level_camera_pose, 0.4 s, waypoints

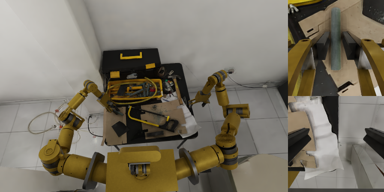R 408 1247 545, -1 100 -4, 100 2 8, 91. L -255 1334 541, 42 88 -21, -44 0 -90, 25. Camera 1358, -1 89 46, 100 1 0
R602812386499600496600502508091 L436833385542588479456500410025

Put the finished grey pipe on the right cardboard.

L437830385542588479456500410007
